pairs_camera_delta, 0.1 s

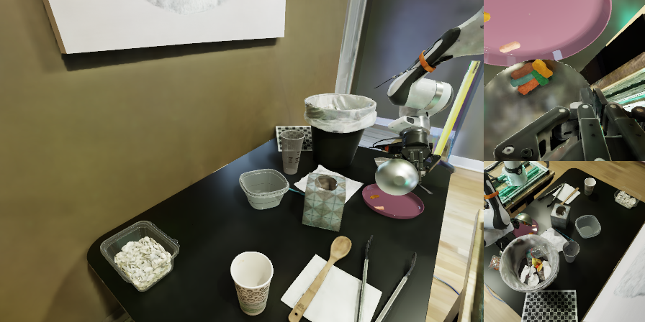R 559 58 784, -25 88 -41, 88 2 -48, 5. Camera 545, -3 -89 -46

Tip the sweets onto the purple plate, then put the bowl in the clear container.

position x=+6 y=+8 z=+6 rotation rx=-11.5 ry=-1.9 rz=+3.7 grip=-5
